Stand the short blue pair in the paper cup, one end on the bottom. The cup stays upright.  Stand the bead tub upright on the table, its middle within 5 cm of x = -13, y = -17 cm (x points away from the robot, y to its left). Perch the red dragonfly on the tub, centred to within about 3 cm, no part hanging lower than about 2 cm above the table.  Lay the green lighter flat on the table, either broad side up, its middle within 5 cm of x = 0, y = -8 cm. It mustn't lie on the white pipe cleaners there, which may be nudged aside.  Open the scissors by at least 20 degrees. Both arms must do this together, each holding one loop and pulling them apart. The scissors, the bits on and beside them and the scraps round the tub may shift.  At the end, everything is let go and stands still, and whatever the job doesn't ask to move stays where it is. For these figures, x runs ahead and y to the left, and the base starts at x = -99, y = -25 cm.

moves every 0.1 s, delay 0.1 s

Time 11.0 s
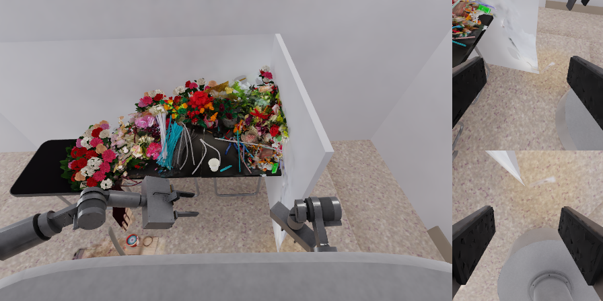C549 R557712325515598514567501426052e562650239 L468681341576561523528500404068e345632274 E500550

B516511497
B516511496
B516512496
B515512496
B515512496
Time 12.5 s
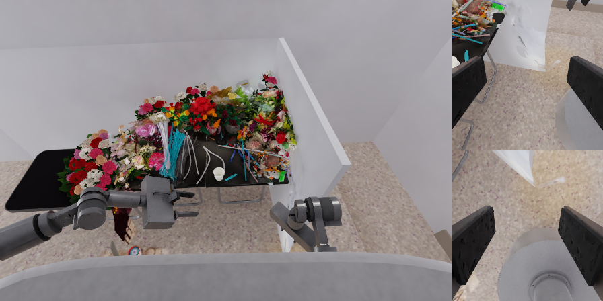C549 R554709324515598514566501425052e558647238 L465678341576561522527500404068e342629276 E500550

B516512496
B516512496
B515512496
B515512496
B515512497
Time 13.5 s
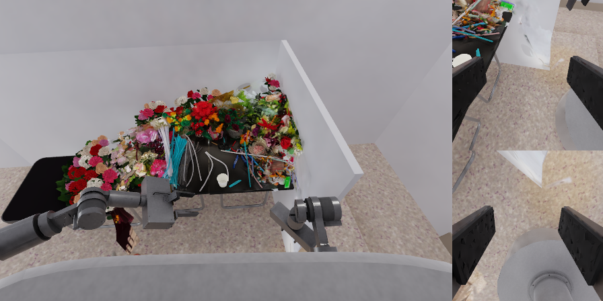C551 R560716318515598514566501425052e564654233 L472685336577561522527500404068e348636271 E500550

B516512496
B515511497
B515511497
B515511496
B515512496
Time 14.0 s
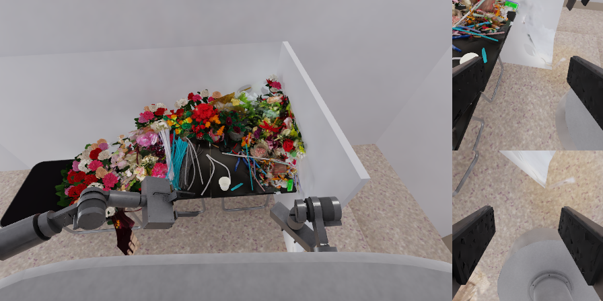C549 R556710324515598514566501425052e560648239 L467679341576561522528500404068e344630275 E500550

B516512496
B516512496
B516512497
B516512497
B515512497
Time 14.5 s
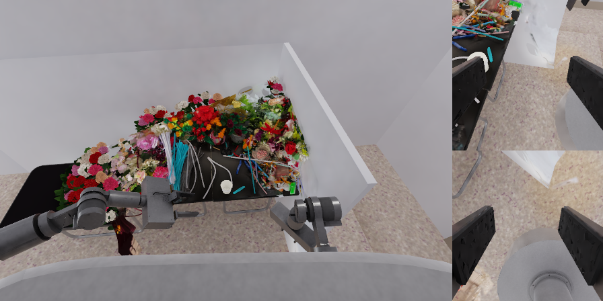C550 R560709319515598514566501425052e564648234 L472678336576561522527500404068e348629271 E500550

B515512496
B515512496
B516512496
B516512496
B516512497
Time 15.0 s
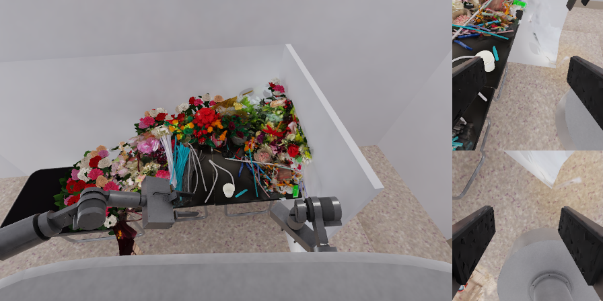C550 R563712323515598514566501425052e567651238 L474681340576561522528500404068e350632274 E500550

B516512497
B515512496
B515512496
B515512496
B515511497
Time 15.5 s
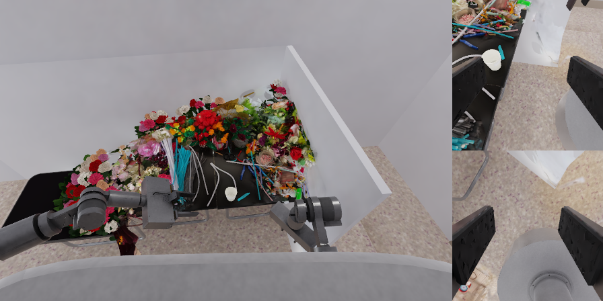C550 R553709318515598514565501424052e556648233 L464678336577561521527500404068e340629272 E500550

B516511497
B516511497
B516512496
B516512496
B515512496
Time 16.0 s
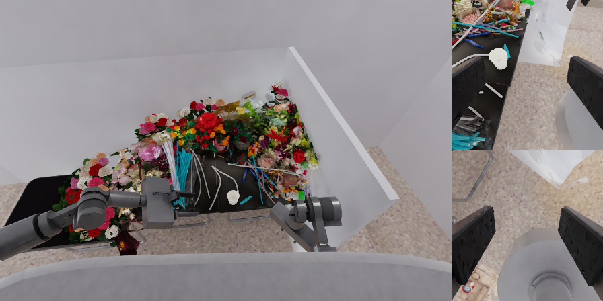C550 R557713321515598514566501425052e561651236 L468682338576561522528500404068e345633272 E500550

B515512496
B515512496
B515512496
B516512497
B516512497
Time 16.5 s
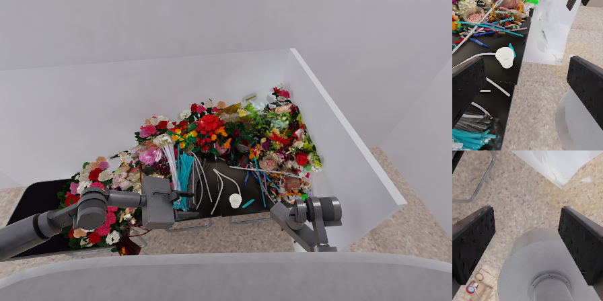C550 R559716324515598514566501425052e562655238 L470685341576561522527500404068e346637276 E500550

B516512497
B516512496
B515512496
B515512496
B515512496
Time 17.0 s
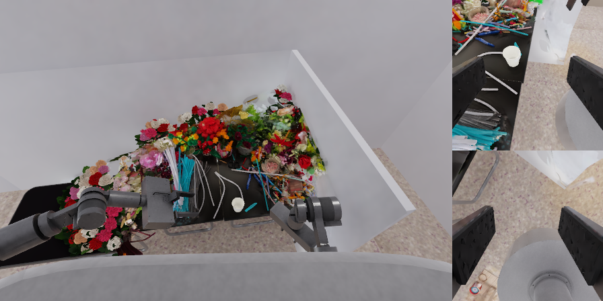C550 R560713326515598515567501426052e565652240 L471683341576561523529500404068e348634274 E500550

B515512497
B516512497
B516512496
B516512496
B516512496
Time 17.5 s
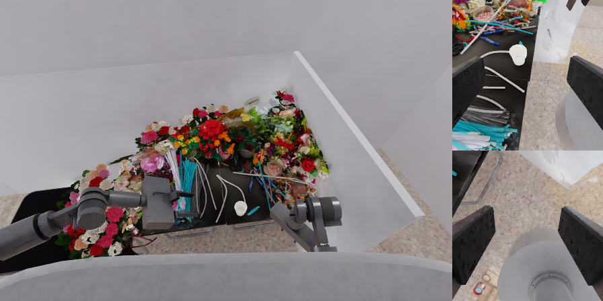C550 R561712321515598515567501426052e567651236 L472682336576561523529500404068e350633268 E500550

B515512496
B515512497
B515511497
B515511496
B516511497
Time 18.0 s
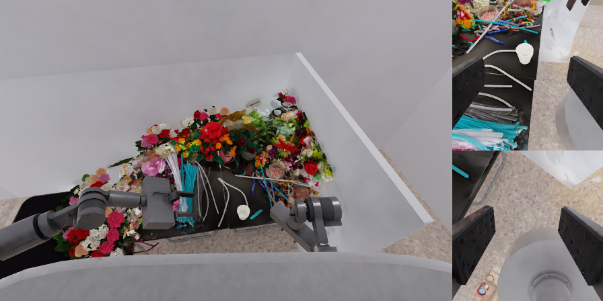C550 R558713318515598514566501425052e562652233 L469683335576561522527500404068e346634270 E500550

B516512496
B516512496
B516512496
B515512497
B515512497
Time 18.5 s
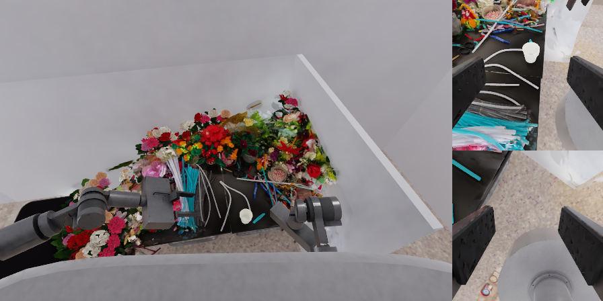C550 R558718321515598514565501424052e561657235 L469687338577561521527500404068e345639274 E500550

B515512496
B515512496
B516512496
B516512496
B516512497
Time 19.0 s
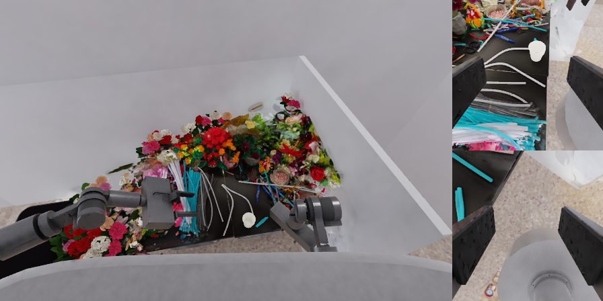C549 R558709327515598514566501425052e562648241 L469678344576561522528500404068e346629277 E500550

B515512497
B515512497
B515512496
B515512496
B516512496
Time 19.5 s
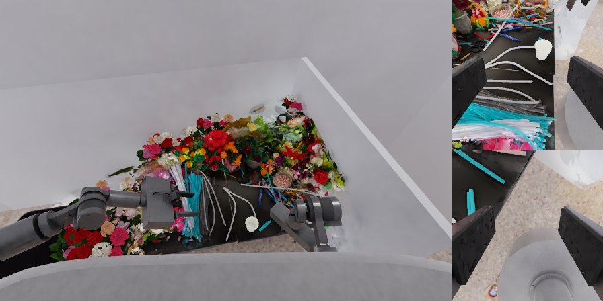C549 R558709328515598514566501425052e562647242 L469678345576561522528500404068e346629279 E500550

B516512496
B516512496
B515512497
B515512497
B515512496
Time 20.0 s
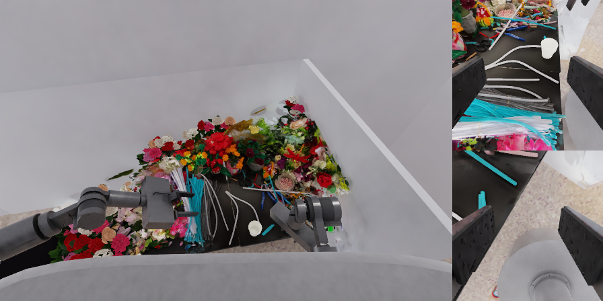C550 R558713320515598514566501425052e562652234 L470682337577561522527500404068e346634272 E500550

B515512496
B516512496
B516512496
B516512497
B515512497
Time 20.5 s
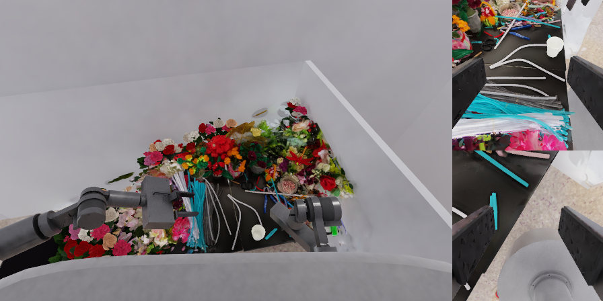C550 R551710320515598514566501425052e555649235 L463679337576561522527500404068e339630272 E500550

B515512497
B515512496
B515512496
B516512496
B516512496
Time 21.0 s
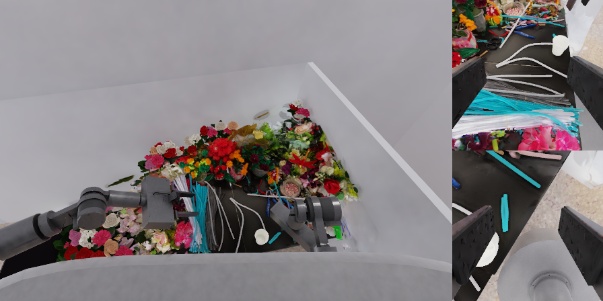C551 R559714319515598514566501425052e563653234 L471683337577561522527500404068e347635272 E500550

B516512496
B515512496
B515512497
B515512497
B515511497
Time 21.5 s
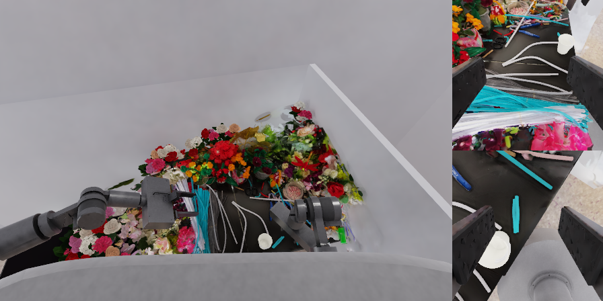C550 R560713322515598514566501425052e563651236 L471682339577561522527500404068e347633274 E500550

B512508497
B508506498
B504503499
hold
hold
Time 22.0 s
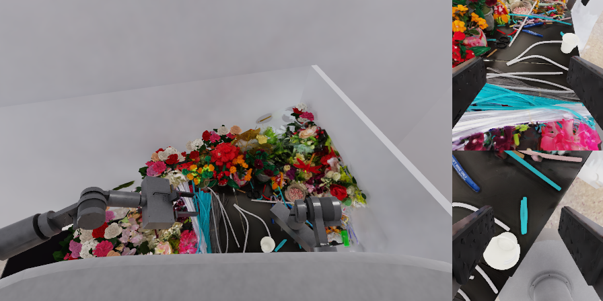C550 R560713323515598514566501425052e564652238 L471682340576561522528500404068e347634274 E500550

hold
R500508501497500502471
R501515502495500505471
R503528506492500510489e527509525
R505540509489500513500e536510535
R506544508490500511500
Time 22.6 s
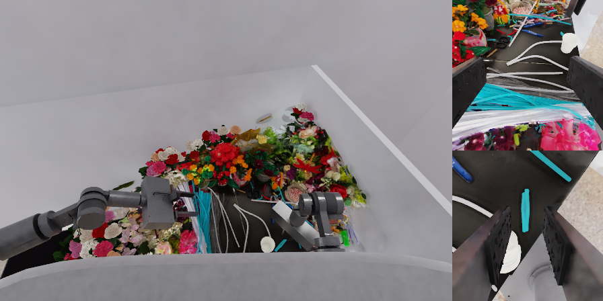C550 R560723324504600504567500426024e569653245 L471682340576561522528500404068e347634274 E500550

R505545506492500508500
R503531504497500504500
R501520500
R500510500e509503502
R500502500e508502502
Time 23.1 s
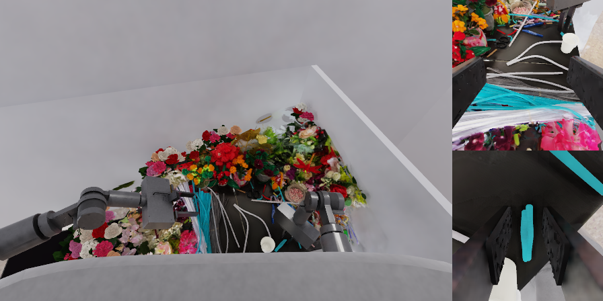C550 R561739327494600495567500425024e577655254 L471682340576561522528500404068e347634274 E500550

hold
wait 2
R500502500
R500504500
R499504500
R499504500
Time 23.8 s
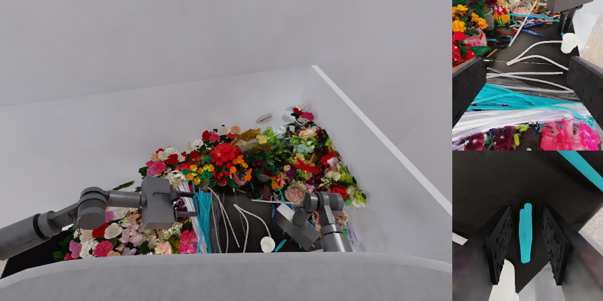C550 R561740327494600495567500426024e579655254 L471682340576561522528500404068e347634274 E500550

R500504500500501500500
R500505500e508502502
R499505500e509502503
R501504500
R500504500
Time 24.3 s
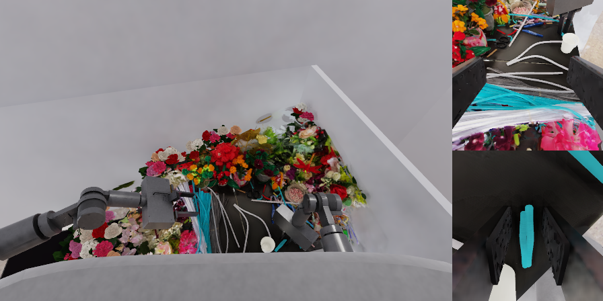C550 R561742327494600495566500425024e581656254 L471682340576561522528500404068e347634274 E500550

R500505500
R500505500
R499504500
R500504500
R500504499
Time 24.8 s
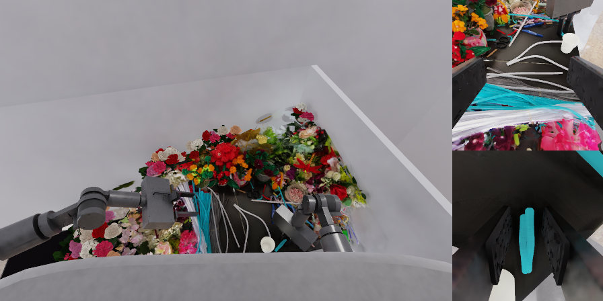C550 R561744327494600495566500425023e581656255 L471682340576561522528500404068e347634274 E500550

R500500500
R500500500
R500502499
hold
R500501500500500500495
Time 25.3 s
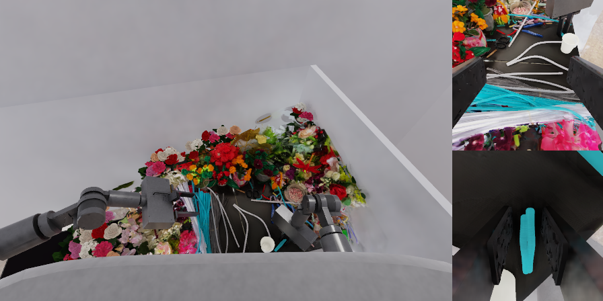C550 R561744327494600496566501425023e581656255 L471682340576561522528500404068e347634274 E500550

R500501500500500500495
R500501500500500500490
R500501500500500500490
R500501500500500500493
R500501499500500500494
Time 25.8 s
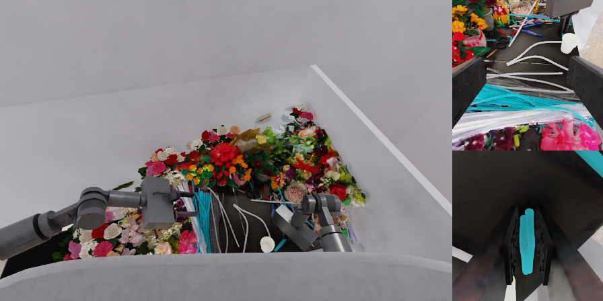C550 R561744327494600496566501425010e581656255 L471682340576561522528500404068e347634274 E500550

R500501500500500500495
R500501500500500500495
R500501500500500500495
R500501499500500500505
hold
hold
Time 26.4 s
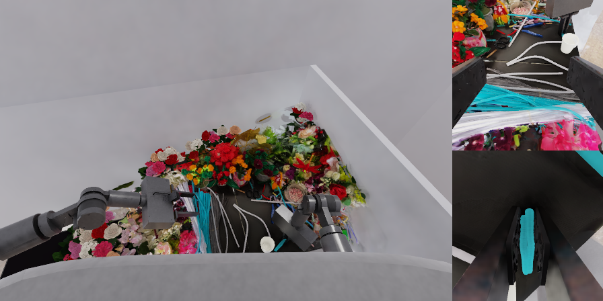C550 R561744327494600496566501425009e581656255 L471682340576561522528500404068e347634274 E500550

hold
hold
R500493500
R500486500
R498481500508492498500
R496479501516485496500
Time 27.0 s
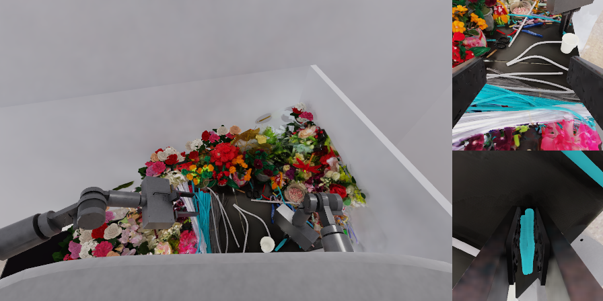C550 R561739328495600501570504428009e583656249 L471682340576561522528500404068e347634274 E500550

R495477499520482495500
R495476497522480495500
R493476497522479495500e528504449
R491478496522479494500e533501453
R489479496522479495500
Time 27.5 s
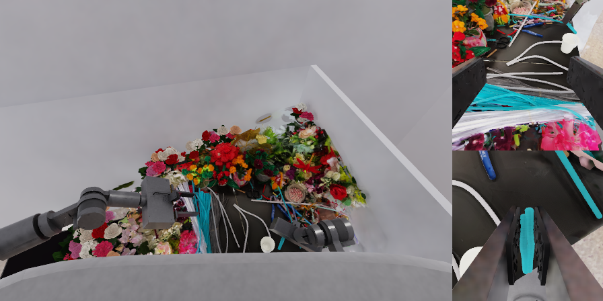C550 R558727328497593536590518460009e591658228 L471682340576561522528500404068e347634274 E500550

R486479497523479495500
R483482496522480495500
R480483495522480495500
R478483494523479494500
R477484495522479494500
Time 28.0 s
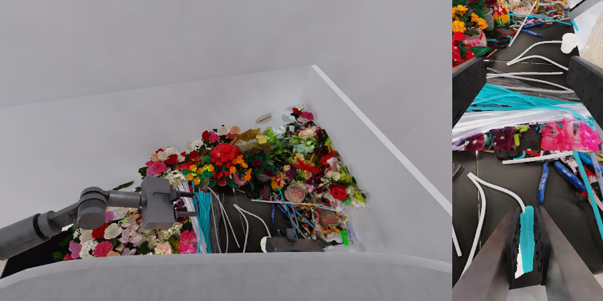C550 R548715327484570570598517506010e609656210 L471682340576561522528500404068e347634274 E500550

R480491497520481495500
R485499497519483495500
R489503497513487497500
R493506498508492498500
R497504499504497499500e496499495
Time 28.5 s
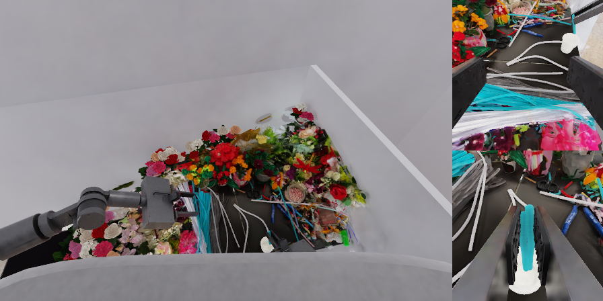C550 R540713325465547581592501539010e620653205 L471682340576561522528500404068e347634274 E500550

hold
hold
hold
hold
R500507500
R500513500
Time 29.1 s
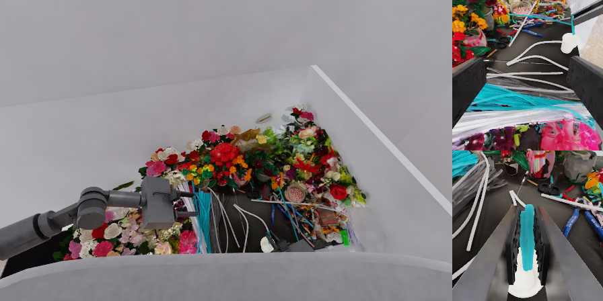C550 R539714325464545582592500540010e619653204 L471682340576561522528500404068e347634274 E500550

R499521500
R500528500
R499524499
R499519499500499501500
R499515500
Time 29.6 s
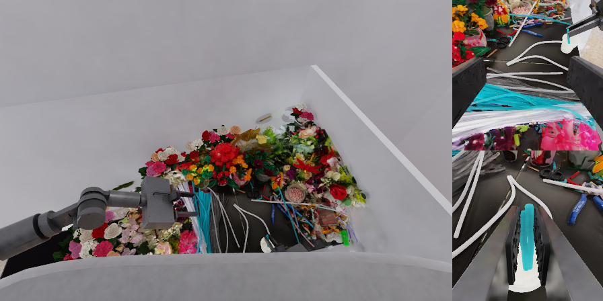C550 R539725324464545582591500541010e612654203 L471682340576561522528500404068e347634274 E500550

R499510500
R500505500
hold
hold
hold
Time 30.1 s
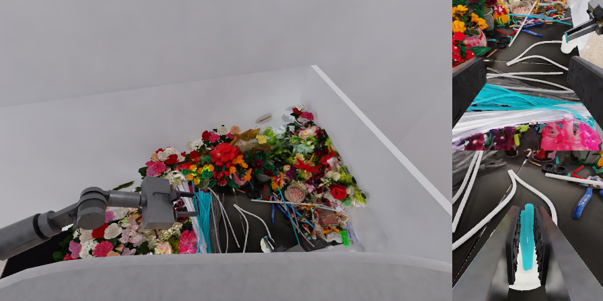C550 R539729325463545581591501541010e609654203 L471682340576561522528500404068e347634274 E500550

R500501500500500500514
R500501500500500500510
hold
hold
hold
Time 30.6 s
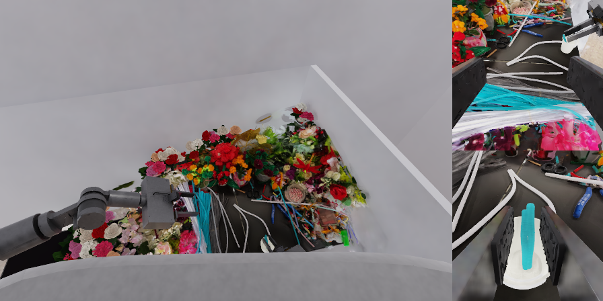C550 R539729324463545581591501541020e610654203 L471682340576561522528500404068e347634274 E500550

hold
R500492499
R500485498
R506474495499501499500
R511464493497502498500
R527476495489509492500
R542496494481515487500
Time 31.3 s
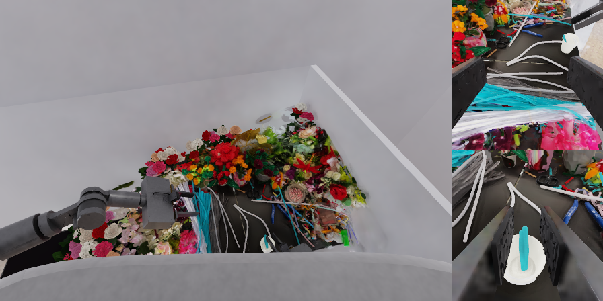C550 R544717322469551580593499537020e618653204 L471682340576561522528500404068e347634274 E500550

R547502494478517487500
R549502494478518486500
R549501495479518486500e458510517
R547501496479518487500e454510526
R547502495478518487500
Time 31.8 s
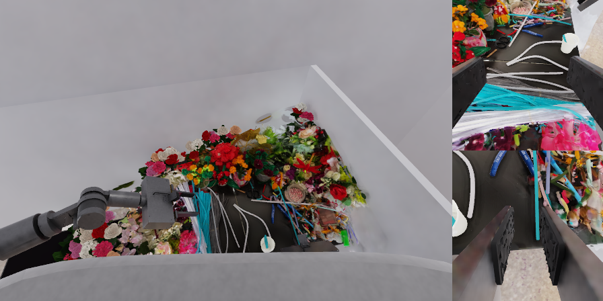C550 R570717319509582557598482510020e609656212 L471682340576561522528500404068e347634274 E500550

R548501495478518487500
R548500496479518487500
R547500497479517486500
R548501497479517486500
R550503496479517486500
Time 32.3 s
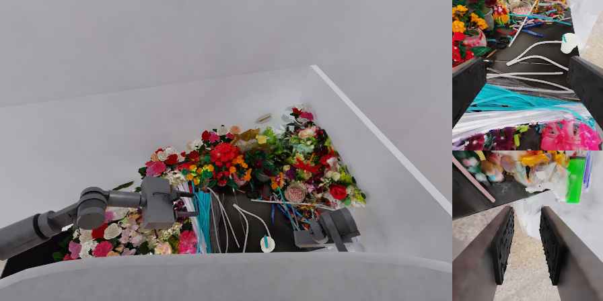C550 R596718317545589511589456491020e593659237 L471682340576561522528500404068e347634274 E500550

R541511496486512491500
R531520497493506495500
R522519496497503498500
R513516498
R505509499
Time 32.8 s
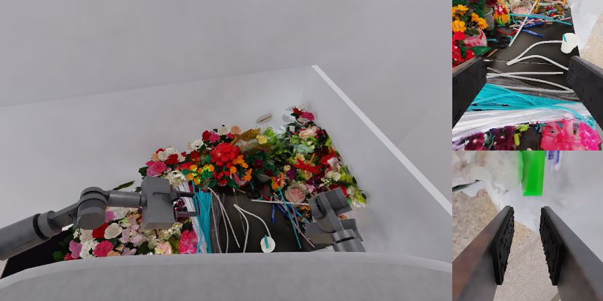C550 R614726315555582488581443487020e594659252 L471682340576561522528500404068e347634274 E500550

R501502499
hold
hold
hold
R505503500500500499515
R510506500500500499515
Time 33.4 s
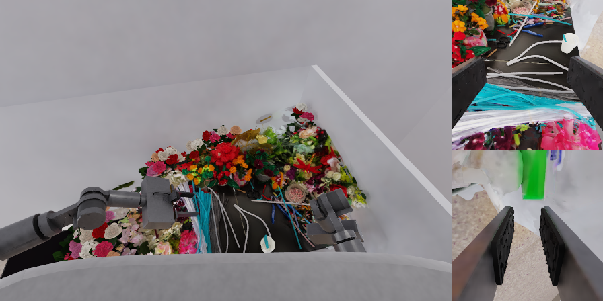C550 R615727315556582488581443487031e596659252 L471682340576561522528500404068e347634274 E500550

R511509501
R510511501
R509510501
R507509502
R503505501
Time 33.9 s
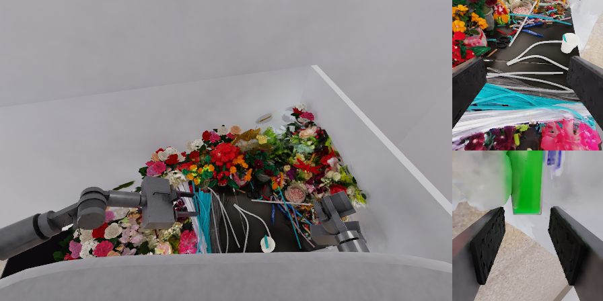C550 R620731315556582488581442487035e598659252 L471682340576561522528500404068e347634274 E500550

hold
hold
hold
R500501500500500500494
R500501500500500500494
R501500500500500500488
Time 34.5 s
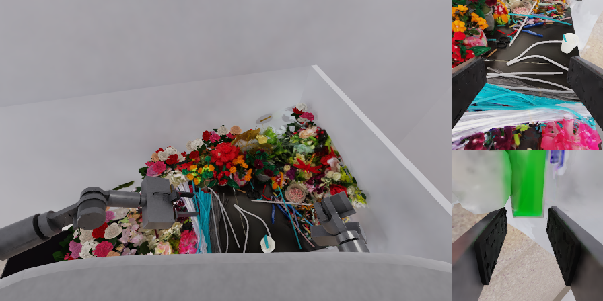C550 R620732315556582487581442488030e598659252 L471682340576561522528500404068e347634274 E500550

R500500500500500500488
R500501500500500500488
R500501500500499500488
R500500500500500500489
R500500500500500500494
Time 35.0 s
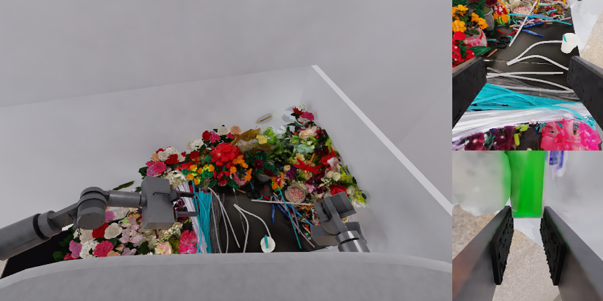C550 R620732315556582487581442487021e598659252 L471682340576561522528500404068e347634274 E500550

R500501501500500500494
R500501500500500500494
R500500500500500500504
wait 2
R499500493
R498499487
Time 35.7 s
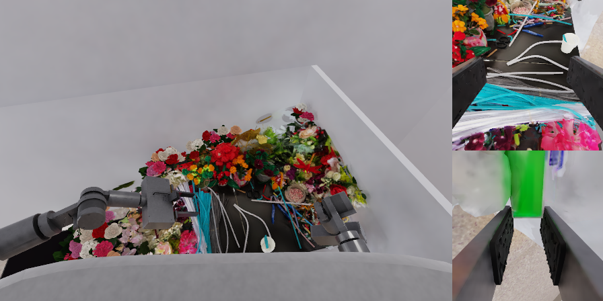C550 R620732315556582488581443487021e598659251 L471682340576561522528500404068e347634274 E500550

R497499482
R497498479
R496495475
R495492473
R488483478500498503500
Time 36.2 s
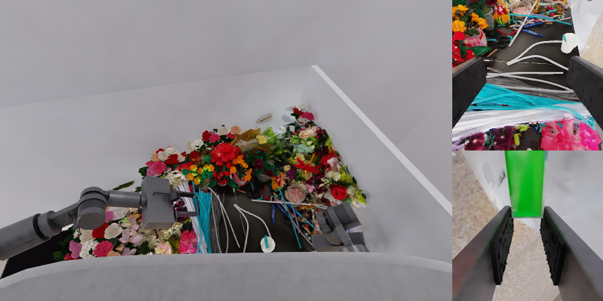C550 R618730305556582488581443486021e598660242 L471682340576561522528500404068e347634274 E500550

R482476483500497505500
R468474494500496509500
R456472505501494513500
R451486517501494513500
R449499528501495511500
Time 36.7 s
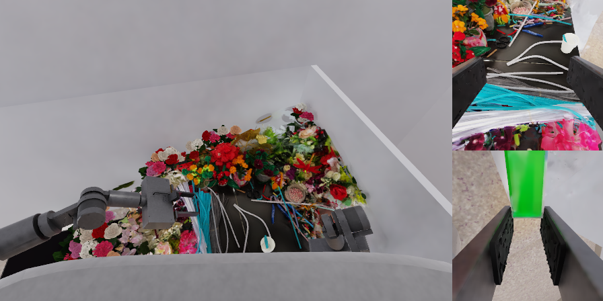C550 R603717301544590492589456494021e595659237 L471682340576561522528500404068e347634274 E500550

R448503532501495511500
R448504532501494512500
R449504532500494512500
R449505532500495512500
R448504533501495512500
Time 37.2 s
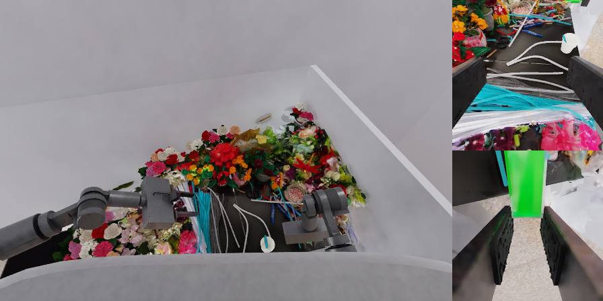C550 R572719318521598496598479504021e582657251 L471682340576561522528500404068e347634274 E500550

R449504531501494511500
R448505530501494511500
R447507529500495511500e490491529
R448515519500496508500e490492522
R451524509501497505500
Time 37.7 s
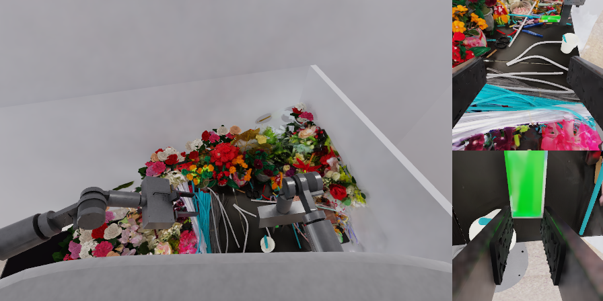C550 R544724334502600499599498514021e574652263 L471682340576561522528500404068e347634274 E500550

R462527500501498503500
R474530494
R487524497e503500506
R497518499e509502508
R500510501
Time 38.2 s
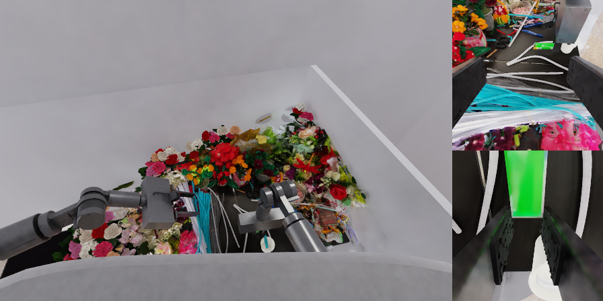C550 R531736331499600498599501516021e570651265 L471682340576561522528500404068e347634274 E500550

R501503501
hold
hold
hold
R500504501499499500500
R500508502499497500500
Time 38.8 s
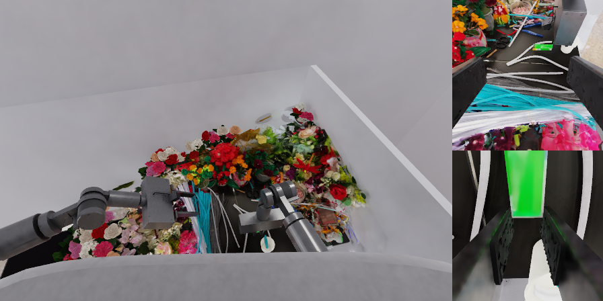C550 R532738332500600498599501516021e571651266 L471682340576561522528500404068e347634274 E500550

R499509502
R499510501
R500510501e507501506
R500509500e508501506
R502505501
